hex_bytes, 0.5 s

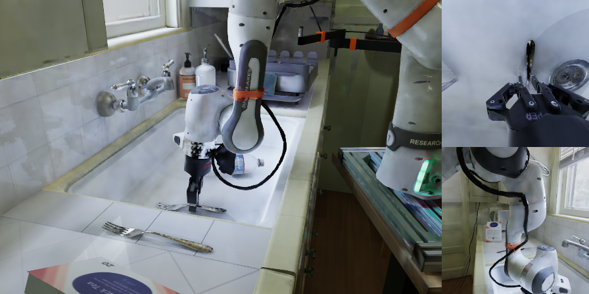R -77 570 918, -11 99 5, -12 3 -99, 33. Camera 409, 0 39 92, 100 0 0

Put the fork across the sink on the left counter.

7F58017FD800800800A14
